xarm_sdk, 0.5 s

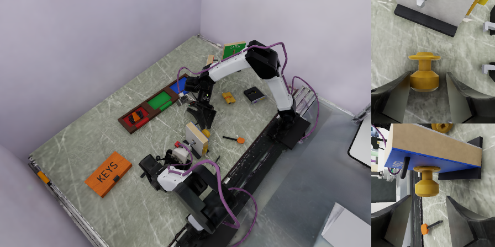R 248 -14 77, -42 86 -29, 51 -4 -86, 55. L 215 171 23, 14 -82 -56, -98 -19 3, 55. Camera -47 446 939, 36 -41 -84, -75 -67 0
right.set_servo_cartesian([248.0, -14.1, 77.0, -108.7, -24.8, 34.3])
right.set_gripper_position(520)
left.set_servo_cartesian([215.3, 170.7, 23.2, 176.7, -56.2, -76.5])
left.set_gripper_position(521)

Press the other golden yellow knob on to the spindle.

right.set_servo_cartesian([248.0, -14.1, 76.9, -108.7, -24.8, 34.2])
right.set_gripper_position(518)
left.set_servo_cartesian([221.5, 174.2, 20.0, 179.9, -54.5, -78.5])
left.set_gripper_position(518)
